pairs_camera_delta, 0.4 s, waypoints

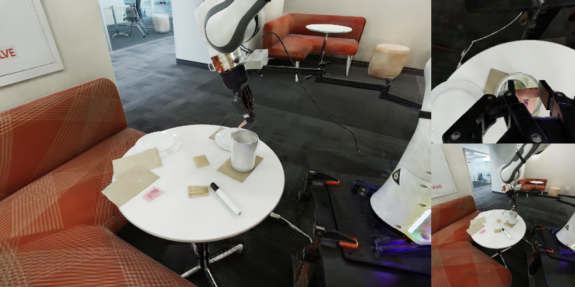R 112 -85 765, 41 82 41, -31 54 -78, 33. Camera 566, 1 -82 -57

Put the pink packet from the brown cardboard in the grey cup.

position x=-10 y=+41 z=+28 rotation rx=-0.3 ry=+0.3 rz=+0.2 grip=-33
